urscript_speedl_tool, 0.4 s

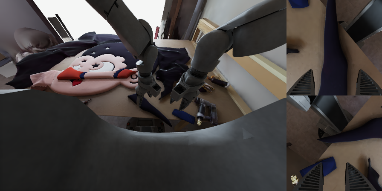R 196 433 247, 0 100 0, -59 0 81, 55. L 9 493 316, 0 100 -1, -69 0 -73, 108. Base. Head 0 54. Camera 557, 0 80 60, 100 0 0

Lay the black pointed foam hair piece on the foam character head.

speedl(in_tool([0.000, 0.000, 0.000, 0.00, 0.00, 0.00]), a=5) # right
rq_move(136) # right
speedl(in_tool([-0.009, 0.004, 0.056, 0.00, 0.01, 0.01]), a=5) # left
rq_move(25) # left
set_base([0.000, 0.000, 0.000])
set_head([0.00, 0.00])
